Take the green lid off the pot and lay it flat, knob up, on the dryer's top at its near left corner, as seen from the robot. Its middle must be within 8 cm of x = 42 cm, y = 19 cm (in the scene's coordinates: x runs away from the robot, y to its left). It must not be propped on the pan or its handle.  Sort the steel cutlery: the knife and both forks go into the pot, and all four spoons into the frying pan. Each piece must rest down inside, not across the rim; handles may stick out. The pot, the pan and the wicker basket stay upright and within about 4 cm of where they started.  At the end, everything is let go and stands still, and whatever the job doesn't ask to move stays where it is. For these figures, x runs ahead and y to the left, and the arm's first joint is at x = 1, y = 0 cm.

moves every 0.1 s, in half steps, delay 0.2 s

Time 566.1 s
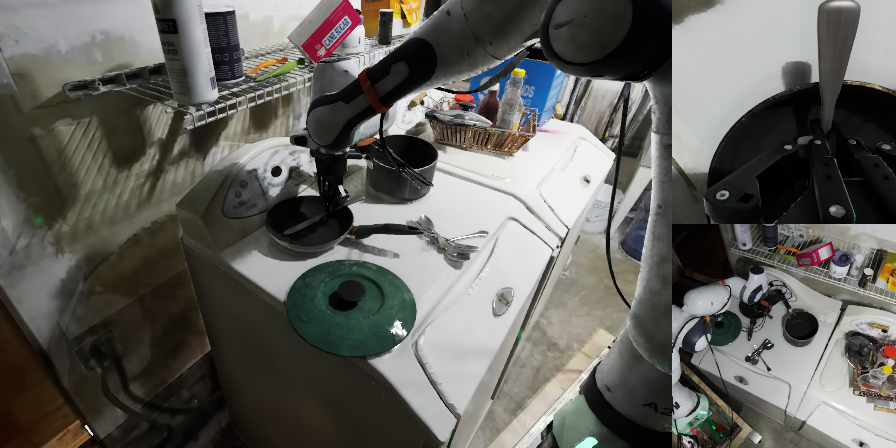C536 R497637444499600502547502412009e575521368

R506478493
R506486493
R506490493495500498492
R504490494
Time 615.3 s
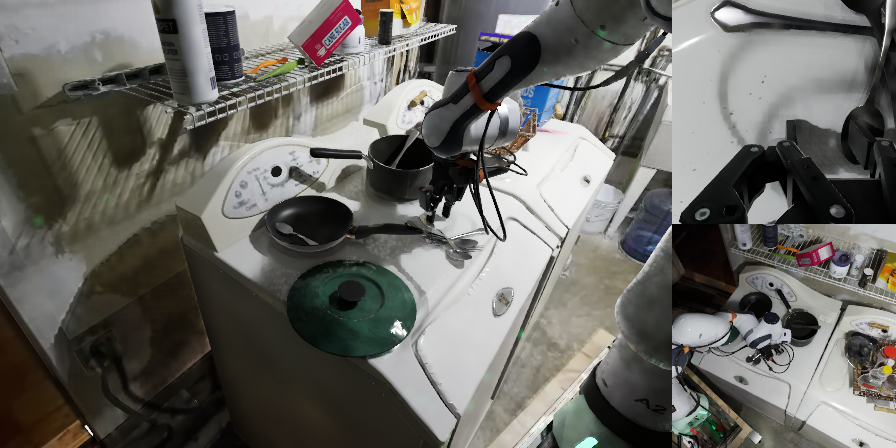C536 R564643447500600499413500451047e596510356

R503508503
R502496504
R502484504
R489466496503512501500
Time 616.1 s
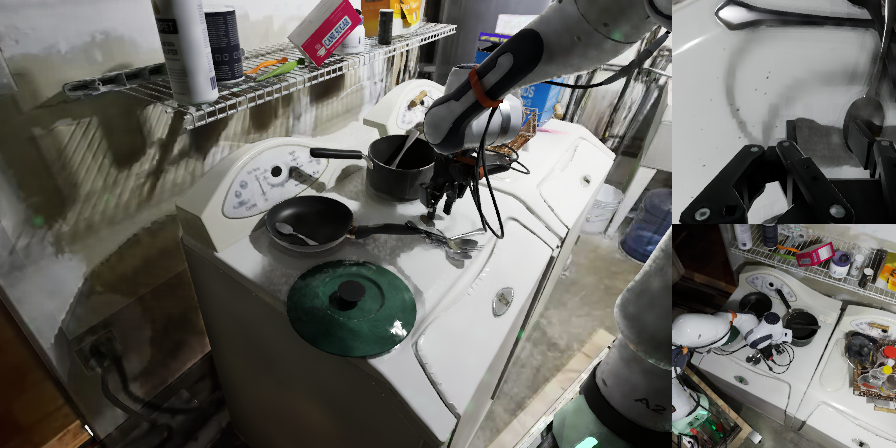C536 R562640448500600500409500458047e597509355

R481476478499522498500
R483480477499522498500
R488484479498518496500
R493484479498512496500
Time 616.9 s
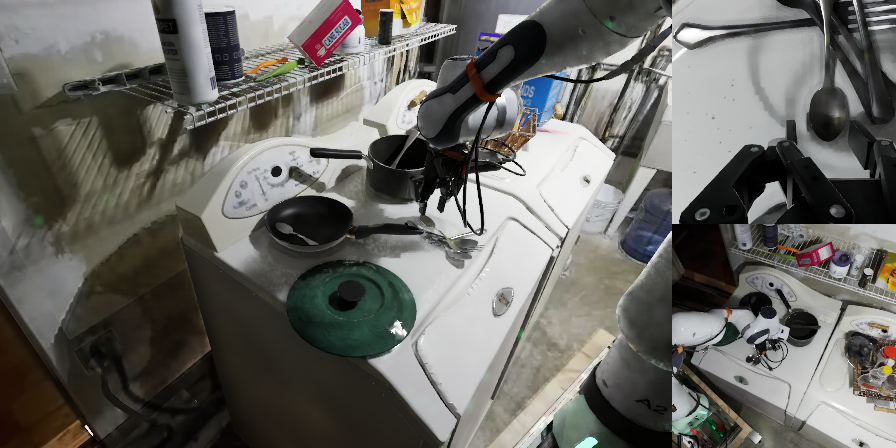C536 R558637446499600500405499470047e597508353

R501486488
R505492491
R506498493
R505502496
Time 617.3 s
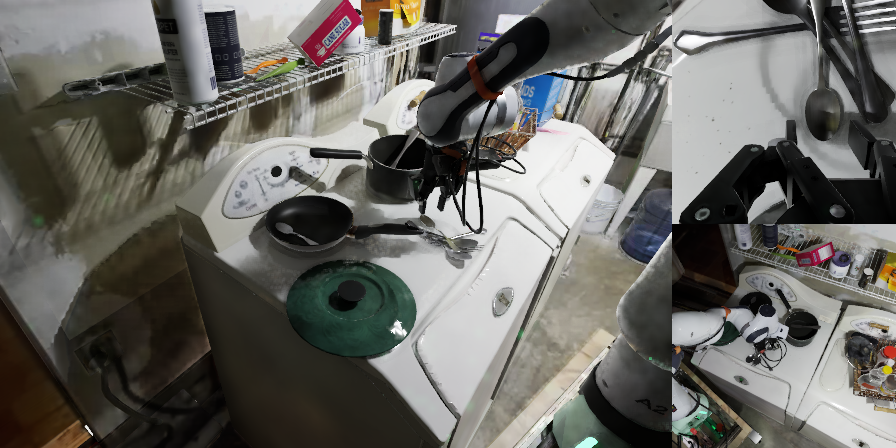C536 R557635445500600500404500472047e597508351

R503504497
R502504499
hold
hold
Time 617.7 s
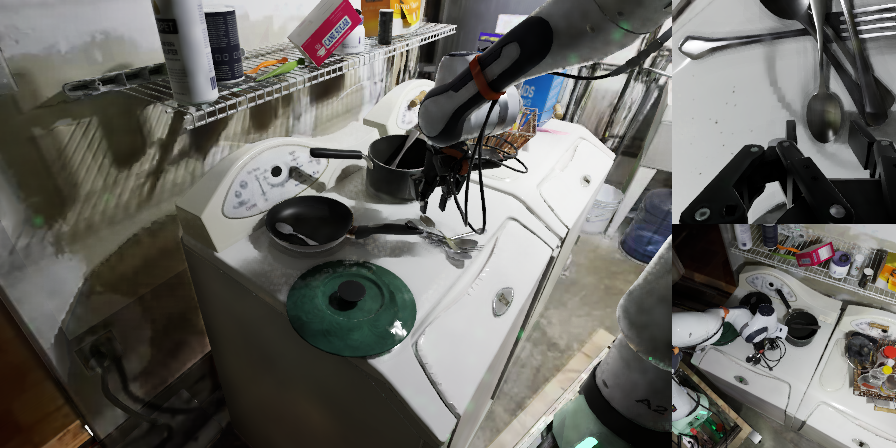C536 R558635444501600500404501472047e598508351

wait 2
R495508502501490502494
R490514502501482502494
R489524500501482502500
R487534501501484502500
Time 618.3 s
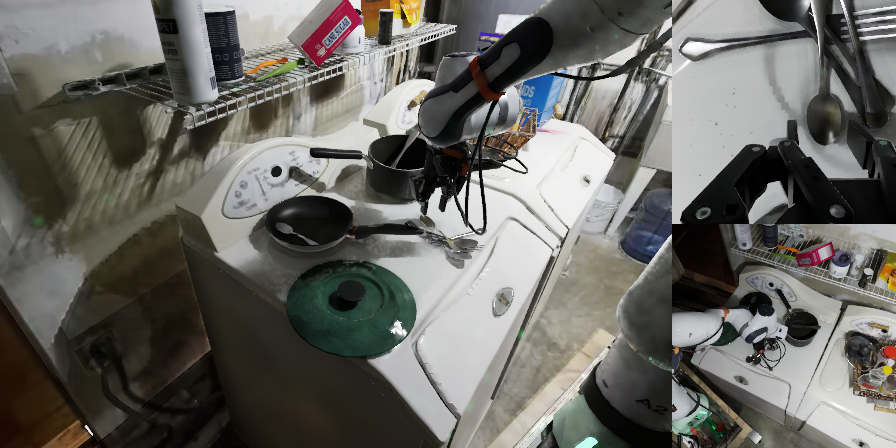C536 R558636443501600500405501470040e598508351

R489544505501488502500
R492550508501492502500
R493546510501494502500
R493538510
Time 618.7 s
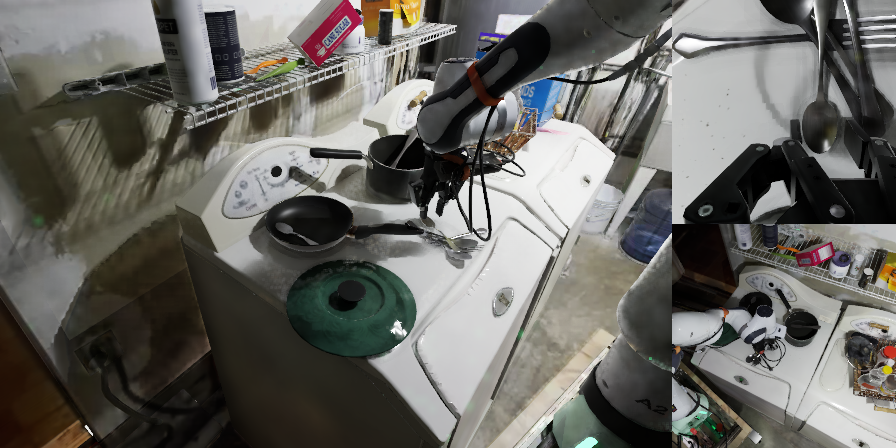C536 R557639442501600500406501465040e597508352

R494526511
R493518510
R493512510
R493512510
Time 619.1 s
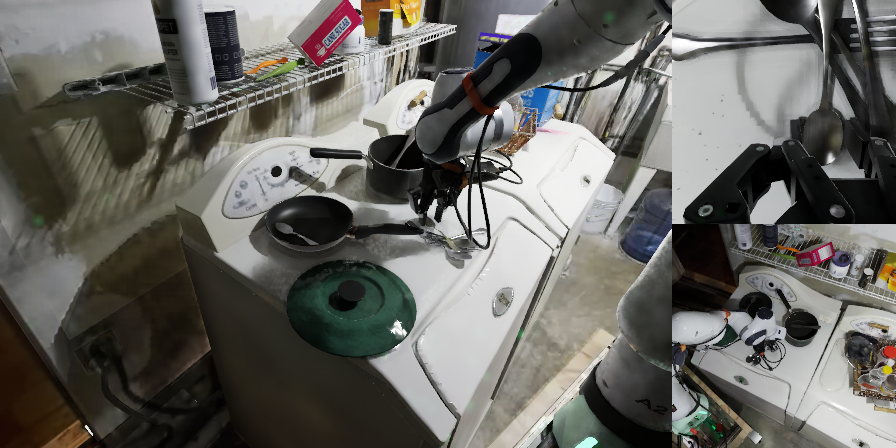C536 R557643442501600500406501465040e596509354

R493512510
R493512510
R495510509499496503460
R494508507499498503460
R494504507499500503463
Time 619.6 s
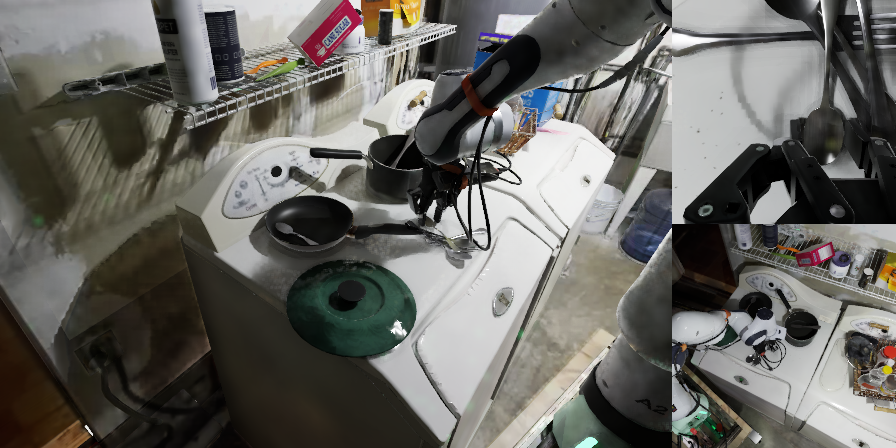C536 R557643443501600501407501463038e595509354

R498504505498502501470
R498504505498502501470
R499504503498502501470
R501504502
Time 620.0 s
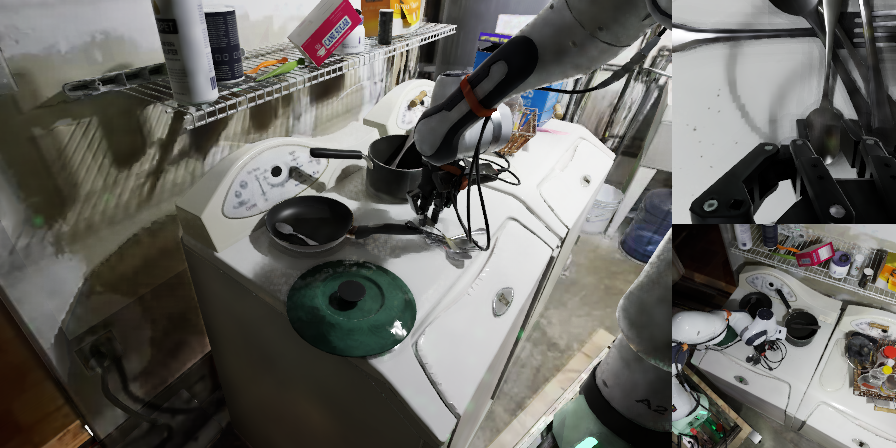C536 R556644443500600501407500463031e595509355

hold
R502504499
R504504498
R501500497
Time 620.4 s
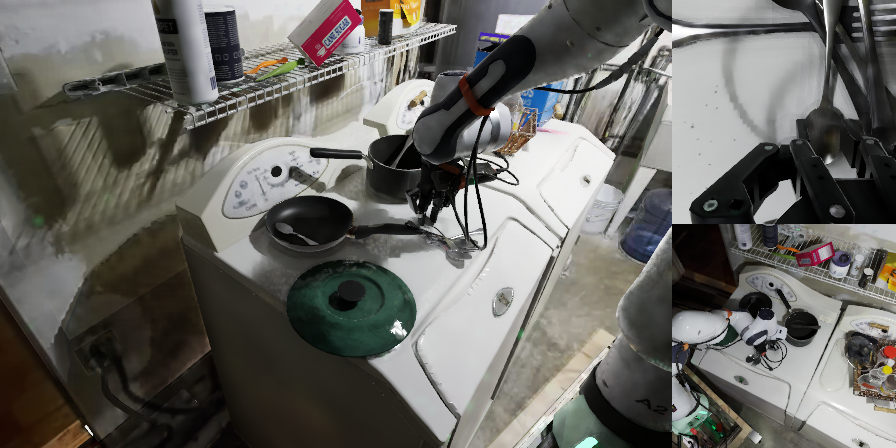C536 R556643444500600500407500463031e595509355

R498494495
R496474495
R495454493
R495456493
R495458493
R495464489
R497468488
R498470486
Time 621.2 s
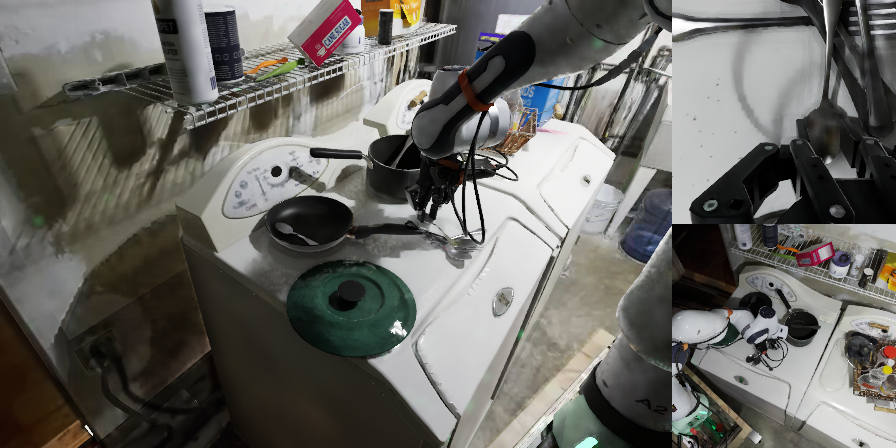C536 R555642445500600500407500463031e595509355

R498470486
R499474487
R500480491
R501492493
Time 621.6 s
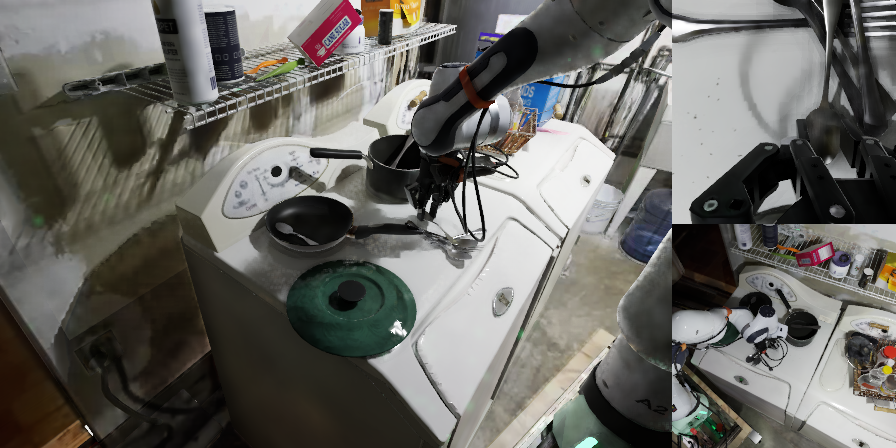C536 R555639444500600499407500463031e596509354

R503500492
R504508494
R503508497
R503506501
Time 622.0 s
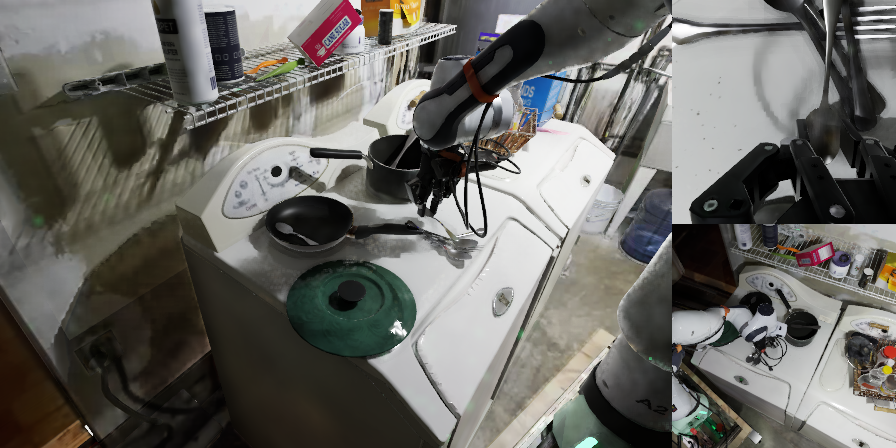C536 R555637443500600499407499463031e597508352

R500502504
R501500506
R501500506
R501500506
R501500506
R500502504
hold
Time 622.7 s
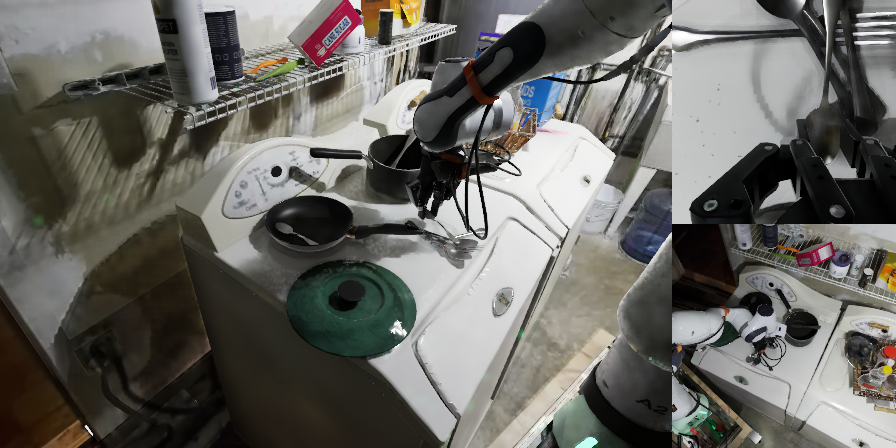C536 R555638443500600499407500464031e597508352

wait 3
R498466501
R496432500500504500490
R463406501500512500490
R433390497499518498490
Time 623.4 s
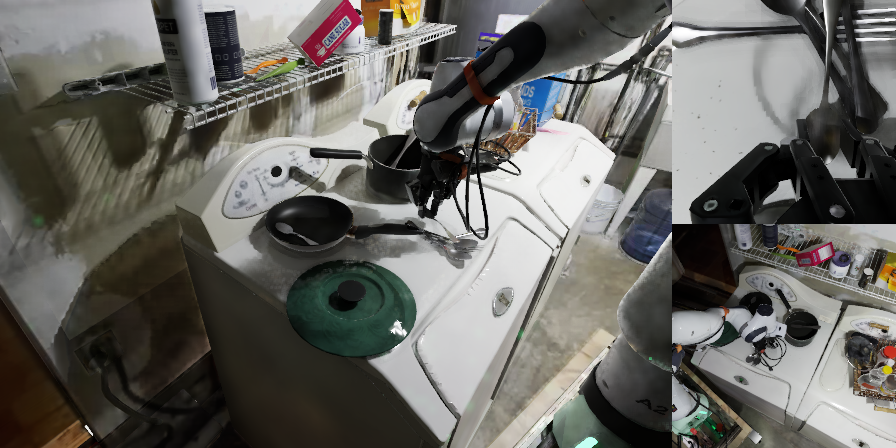C536 R555636443500600501407500464031e597508351

R411412496497520499490
R402442495497520499490
R403470497495520498490
R407486502494520496490
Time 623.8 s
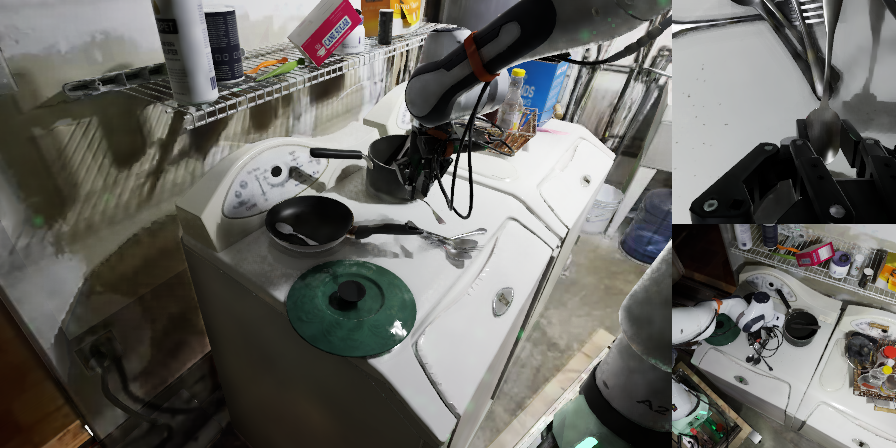C536 R543622443499600503404500473031e597507347

R405494507494518496490
R403496512494518496490
R401498513494518496490
R401496513494518496490
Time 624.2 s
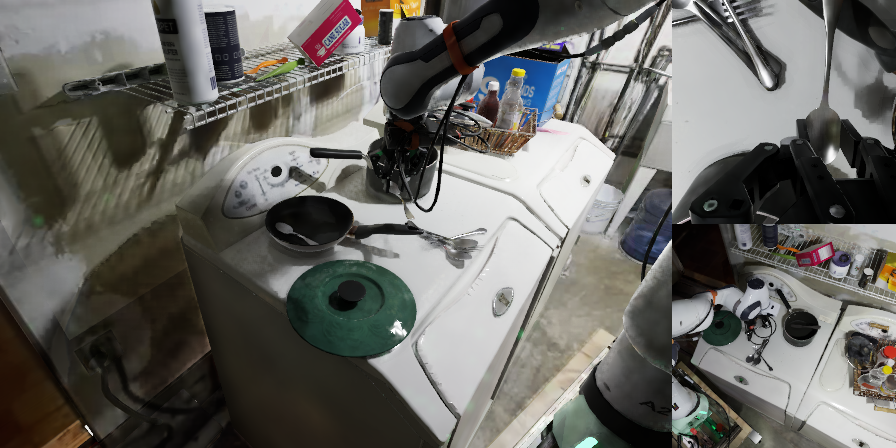C536 R529620442499600503402499483031e593508349

R398494512494518496490
R398496512494518496490
R398496512494520496490
R398498512494520496490
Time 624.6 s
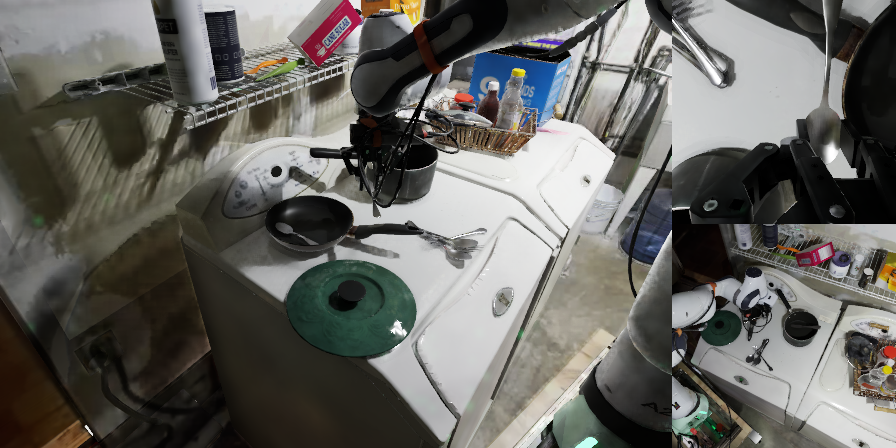C536 R513618442499600503400499493031e587511355

R403518512494518496490
R407538512494516496490
R416552513494514496490
R442568512494510496490
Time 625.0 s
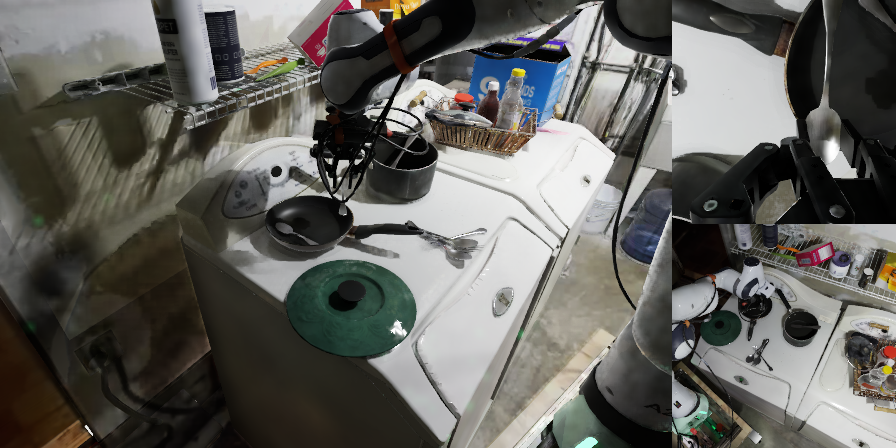C536 R500619442498600503400498502031e581514359

R464572513496504495490
R480568513
R486558513
R488544512
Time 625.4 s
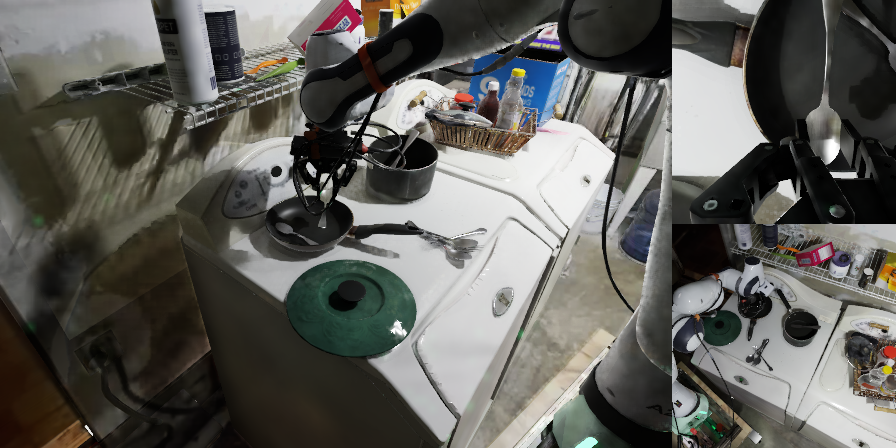C536 R495629442500600501400500506031e575519364

R489534509
R491528508
R492526508
R492524508
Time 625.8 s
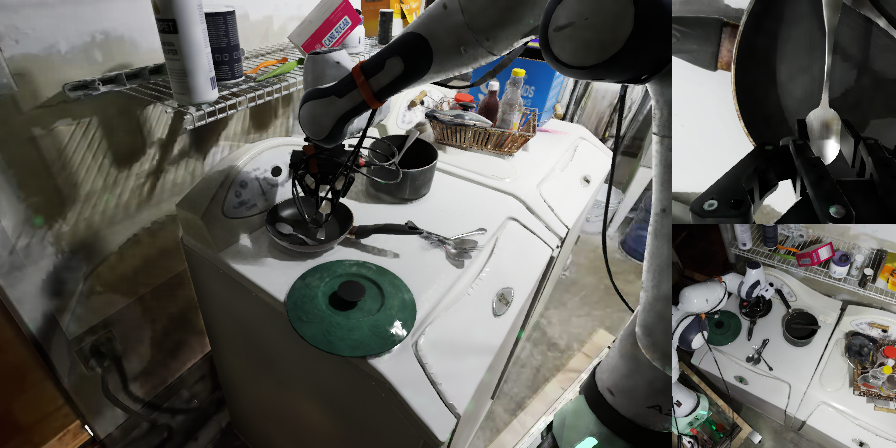C536 R494635443500600501400500506031e573521366

R494526507
R494526507
R496524506
R496518506
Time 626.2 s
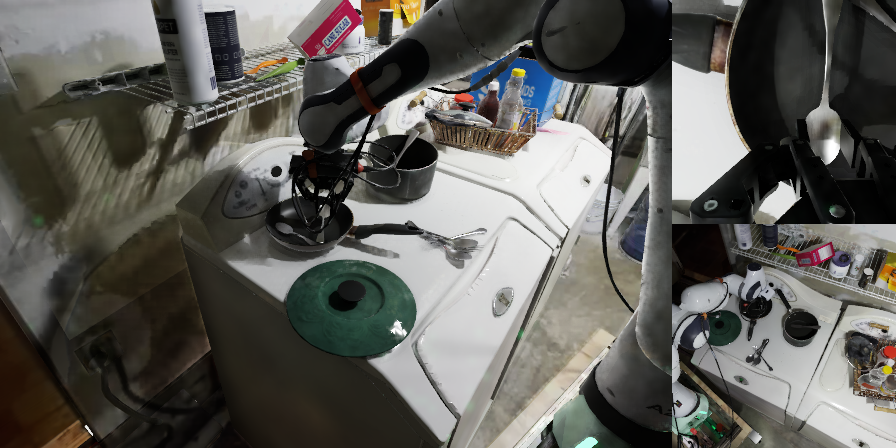C536 R494638443500600501400500506031e572522367

R496512506
R498508505
R498506505
R498506505498500501514
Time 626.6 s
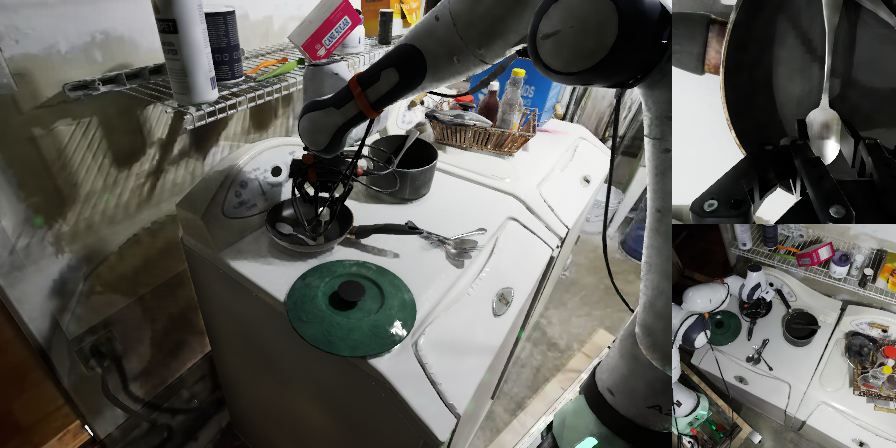C536 R493639443500600500400500506031e572523367

R498506505498500501510
R498506505498500501510
R495504504
R495502502
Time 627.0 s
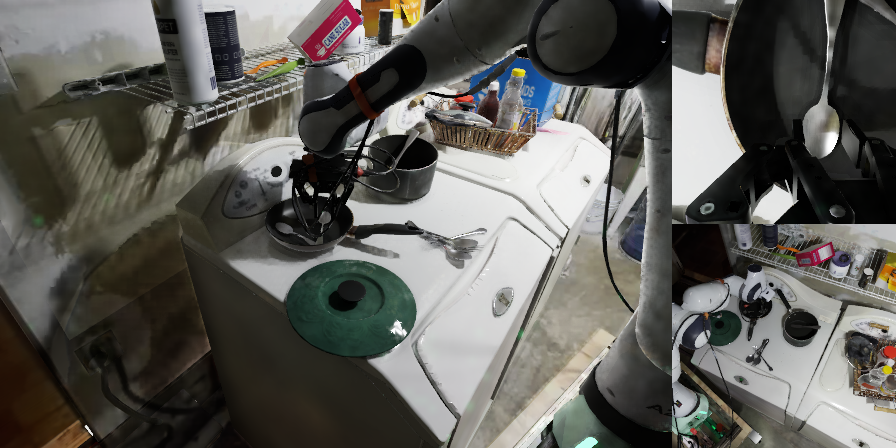C536 R494640444501600500400501506041e572523368

R496500500
R497498497
R497498497
R498498496
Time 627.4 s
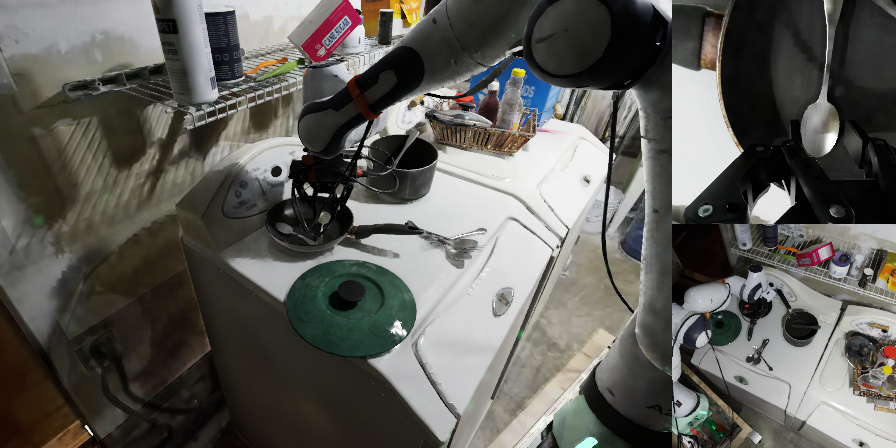C536 R493640444501600501400500506041e571524368

hold
hold
hold
hold
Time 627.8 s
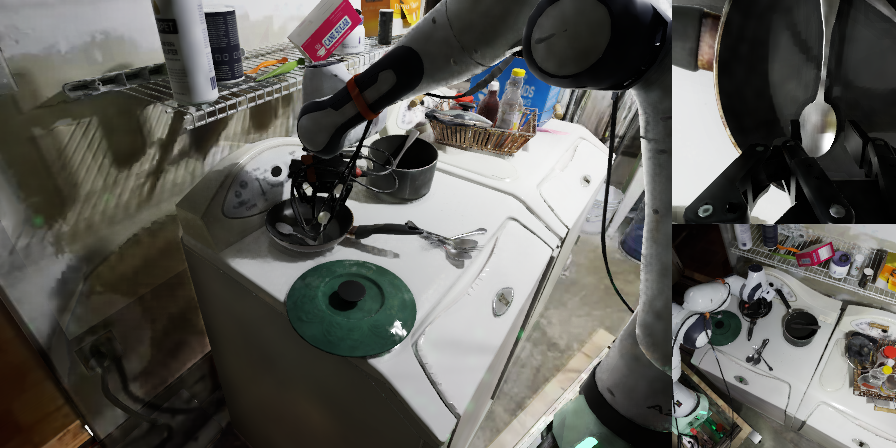C536 R493640444500600500400500506041e571524368

hold
hold
R502466499499498498500
R504432498499496498500
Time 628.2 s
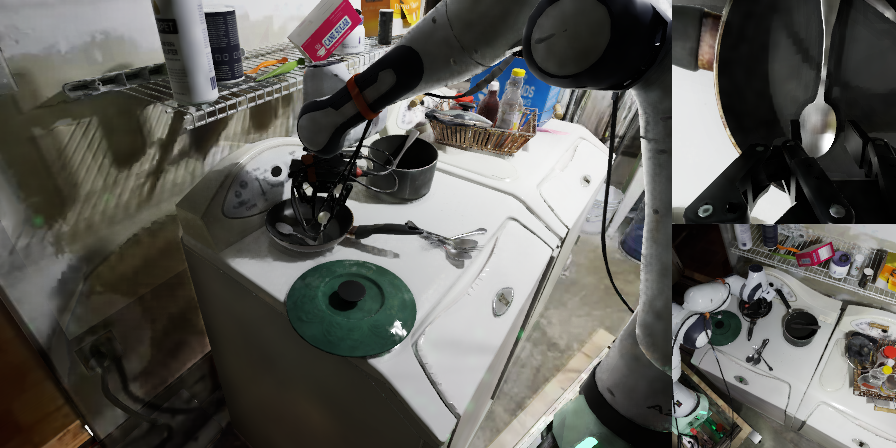C536 R493640444500600500400500506041e571524368

R519396489499490498500
R537370479500488500500
R563386465500482500500
R586414458500478500500
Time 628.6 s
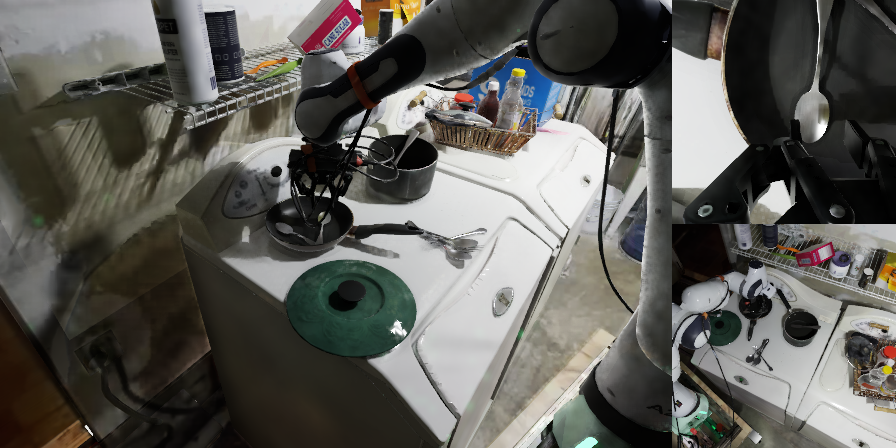C536 R493631444500600500400500502041e574521366

R600448449499476498500
R611478445499476498500
R614492441499476498500
R610498443500478500500
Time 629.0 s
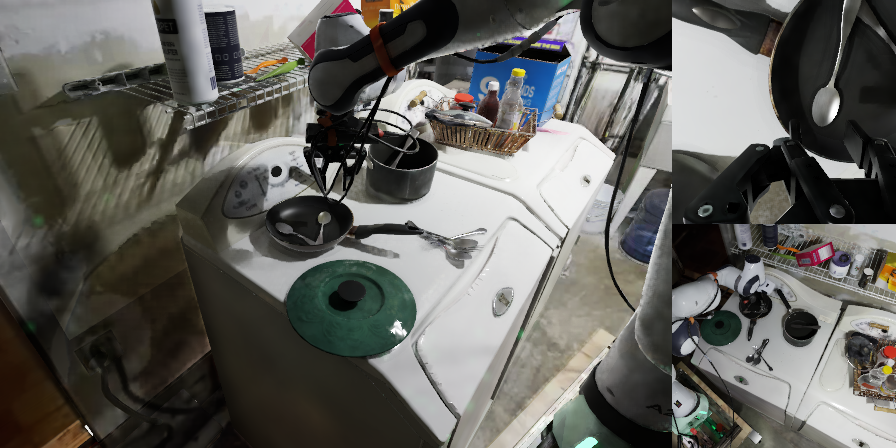C536 R503619441500600500401500490041e581514358

R608498444503478501500
R607496444503478503500
R605496445503478503500
R607494444506478504510
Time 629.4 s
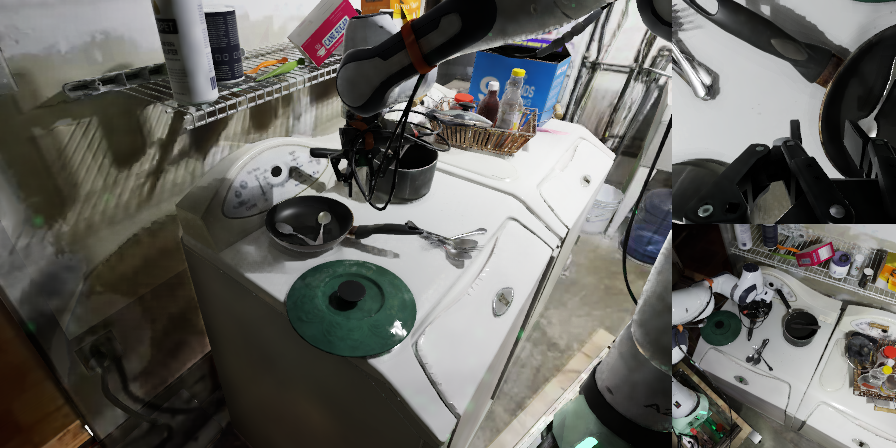C536 R516620435502600498403501478041e589509351

R607494444506478504510
R605496445506478504508
R604496443505478502500
R605496445505478502500
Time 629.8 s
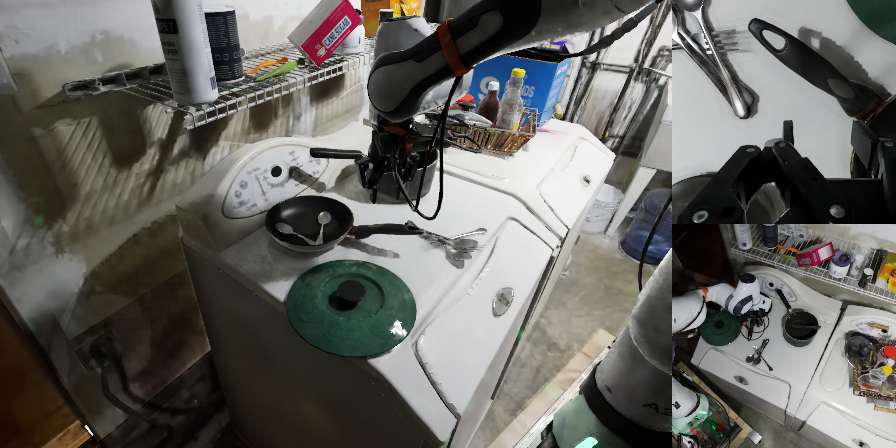C536 R530619429502600498406501466051e597506343

R603496446506478504500
R604496448506478504500
R604496448506478504500
R602498449508478503500
